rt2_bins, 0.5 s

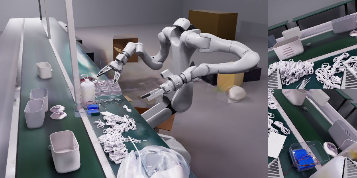R 507 -134 202, 71 44 -55, 69 -56 46, 119. L 367 265 200, 93 1 -36, -10 -95 -30, 119. Camera 959 1686 819, -32 -88 -34, -94 34 0

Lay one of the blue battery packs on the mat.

0 159 159 109 97 178 166 2 128 128 128 128 128 128 2
